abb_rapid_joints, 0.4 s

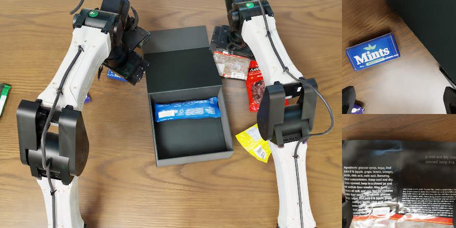R joints 11 151 139 -67 4 26, 544 -158 28, 20 -3 -98, -26 -97 -2, 90. L joints -13 123 108 -67 5 21, 440 141 105, 12 -11 -99, -55 -84 3, 83. Camera 32 27 901, 34 0 -94, 0 -100 0
T_ROB_R: MoveAbsJ [11.3,151.3,138.9,-66.8,3.7,26.1], vmax, fine, tool0;
T_ROB_R: g_MoveTo 89.9;
T_ROB_L: MoveAbsJ [-12.8,123.3,108.4,-67.4,5.3,20.8], vmax, fine, tool0;
T_ROB_L: g_MoveTo 82.8;

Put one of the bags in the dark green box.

T_ROB_R: MoveAbsJ [11.7,152.2,139.4,-67.3,5.3,27.3], vmax, fine, tool0;
T_ROB_R: g_MoveTo 90.0;
T_ROB_L: MoveAbsJ [-5.0,124.7,106.2,-61.6,14.1,6.7], vmax, fine, tool0;
T_ROB_L: g_MoveTo 90.0;
